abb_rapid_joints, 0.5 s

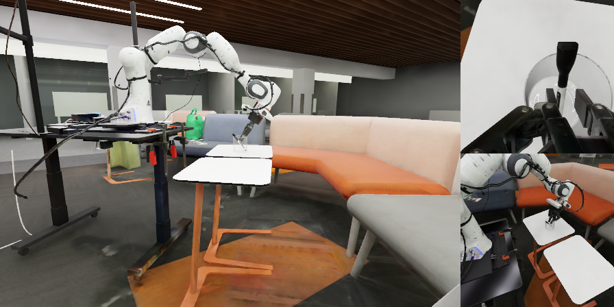R joints 13 62 2 -75 -2 104 0, 545 142 74, -54 -14 -83, -25 97 0, 26. Camera 859 -1233 256, -26 95 -19, 96 27 0
MoveAbsJ [12.9,61.9,2.2,-75.4,-2.2,104.2,-0.4], vmax, fine, tool0;
g_MoveTo 26.5;

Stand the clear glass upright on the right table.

MoveAbsJ [13.9,42.2,2.7,-103.2,-2.1,131.2,1.5], vmax, fine, tool0;
g_MoveTo 26.1;
